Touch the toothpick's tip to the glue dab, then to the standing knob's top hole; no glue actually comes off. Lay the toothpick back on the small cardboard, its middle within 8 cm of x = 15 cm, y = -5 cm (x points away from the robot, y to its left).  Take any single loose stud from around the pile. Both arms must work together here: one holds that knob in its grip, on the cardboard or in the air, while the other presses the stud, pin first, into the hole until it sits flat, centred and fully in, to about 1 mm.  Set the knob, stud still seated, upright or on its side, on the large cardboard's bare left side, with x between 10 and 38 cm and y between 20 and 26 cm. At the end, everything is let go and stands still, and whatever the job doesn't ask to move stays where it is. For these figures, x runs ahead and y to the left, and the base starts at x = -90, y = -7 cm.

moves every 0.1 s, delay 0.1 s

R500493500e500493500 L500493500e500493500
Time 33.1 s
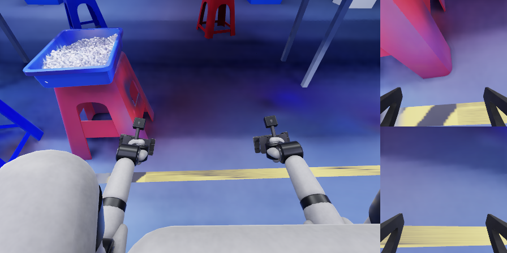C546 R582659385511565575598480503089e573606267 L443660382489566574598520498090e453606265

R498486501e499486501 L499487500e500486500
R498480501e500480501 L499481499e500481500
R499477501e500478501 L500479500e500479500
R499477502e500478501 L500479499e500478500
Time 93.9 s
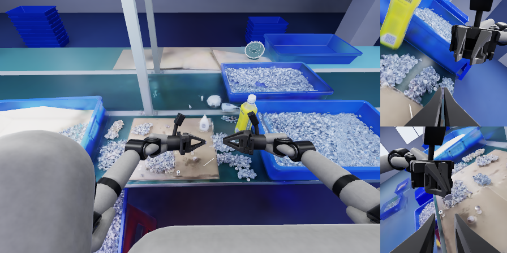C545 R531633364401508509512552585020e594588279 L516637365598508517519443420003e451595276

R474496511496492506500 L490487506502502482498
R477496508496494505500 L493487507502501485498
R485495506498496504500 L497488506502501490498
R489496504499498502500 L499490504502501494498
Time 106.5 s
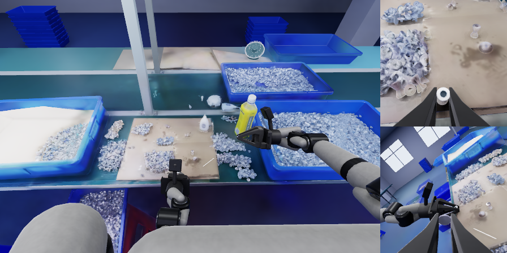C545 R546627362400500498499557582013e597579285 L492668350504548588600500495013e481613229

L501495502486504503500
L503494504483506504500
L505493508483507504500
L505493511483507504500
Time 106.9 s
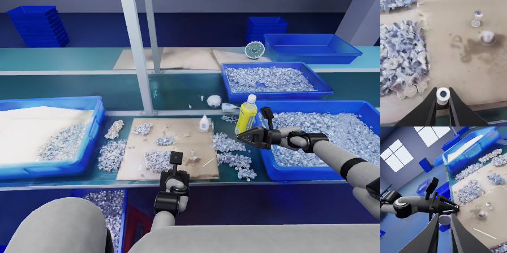C545 R546627362400500498499557582013e597579285 L492668350506568573599503489013e479614235

L506493512483507503500
L506493513483506503500
L506494512483506504500
L507494512484506503500
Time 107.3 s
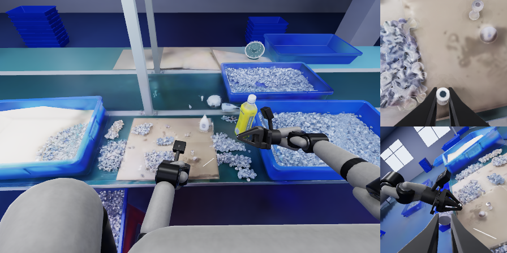C545 R546627362400500498499557582013e597579285 L493668353508586551598504479012e476612249

L506493510491504502500
L506494509492503502500
L508498504488504502500
L506496507488505502500
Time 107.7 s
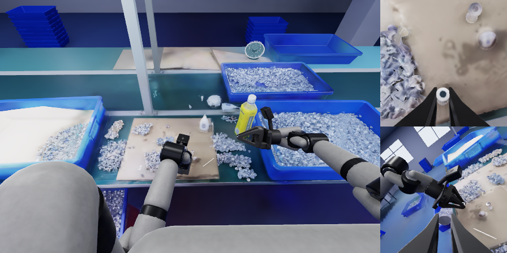C545 R546627362400500498499557582013e597579285 L493668355506593535597503474012e474609263

L506492511491504501500
L506495507491503501500
L507496503495502500500
L506496502
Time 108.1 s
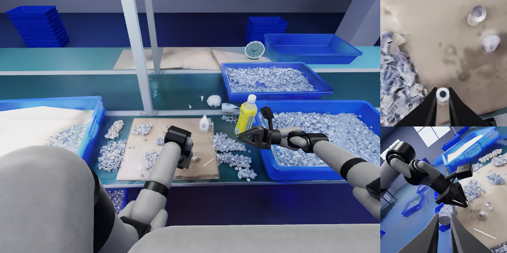C545 R546627362400500498499557582013e597579285 L493667358504597525596503471012e474605272

L505498500
L505498499
L505498499
L505499499
L504499499
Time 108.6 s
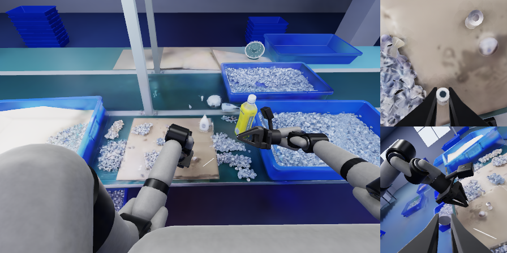C545 R546627362400500498499557582013e597579285 L494667358505597525595503470012e474604273

L502498500
L502499499
hold
hold
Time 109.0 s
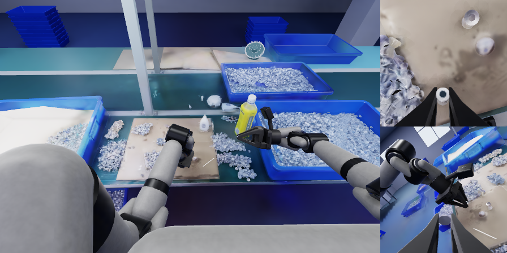C545 R546627362400500498499557582013e597579285 L494667358505597524595502470012e474604274

L500500500499501500500
L500501500497501501500
L499502501497502501500
L499503501497502501500
L499503501
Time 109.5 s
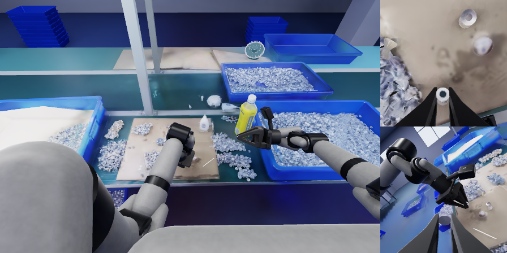C545 R546627362400500498499557582013e597579285 L495667358506598521595501468012e474603275

L498503501
L498503501
L498503501
L499503501
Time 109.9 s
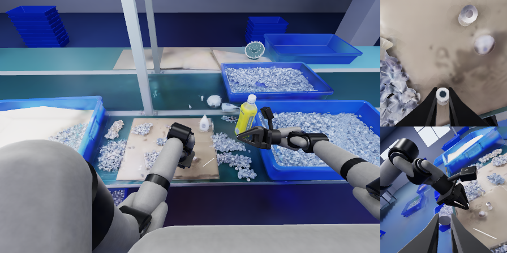C545 R546627362400500498499557582013e597579285 L495669358505598520595501467012e474602276

L499503501
L498504501
L497505500
L500500500
